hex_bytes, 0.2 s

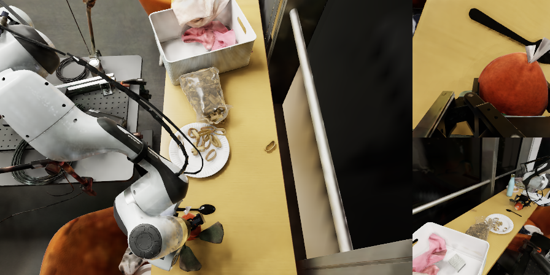R -59 913 146, 19 95 24, 88 -28 40, 69. Camera 956, 0 89 46, 100 0 0

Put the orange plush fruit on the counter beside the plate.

800800800800800800AE7
